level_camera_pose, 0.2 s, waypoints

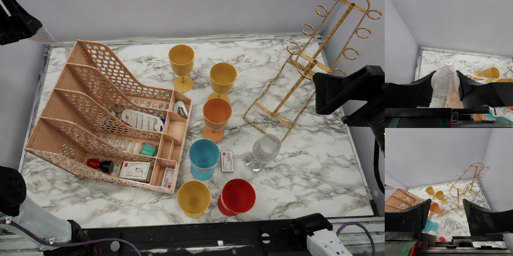R 258 347 240, -7 9 99, 98 20 5, 87. L -423 461 489, 5 41 91, 97 -22 5, 56. Camera 797, -1 92 40, 100 1 0
R564587310493509599598520505087 L394615372505541591597478505056

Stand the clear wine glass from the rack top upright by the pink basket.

R562584310487507599598517512087 L390624366506555584599489500015
